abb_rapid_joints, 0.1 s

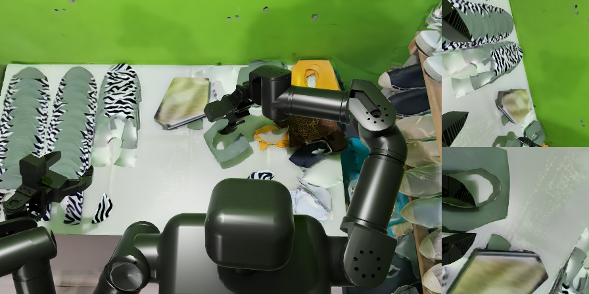R joints -101 -22 111 -95 -40 25 48, 434 58 77, -9 37 -92, 86 49 12, 41. L joints 48 29 86 -148 48 62 -53, 264 443 234, 76 -30 -57, -38 -93 -2, 94. Camera -24 45 1207, 32 1 -95, 1 -100 0
T_ROB_R: MoveAbsJ [-100.6,-21.5,111.4,-95.4,-40.2,25.5,47.8], vmax, fine, tool0;
T_ROB_R: g_MoveTo 41.2;
T_ROB_L: MoveAbsJ [48.4,28.8,85.8,-147.8,47.9,61.9,-53.5], vmax, fine, tool0;
T_ROB_L: g_MoveTo 94.4;

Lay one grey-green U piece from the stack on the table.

T_ROB_R: MoveAbsJ [-97.9,-20.4,112.8,-93.0,-38.3,23.0,46.9], vmax, fine, tool0;
T_ROB_R: g_MoveTo 25.6;
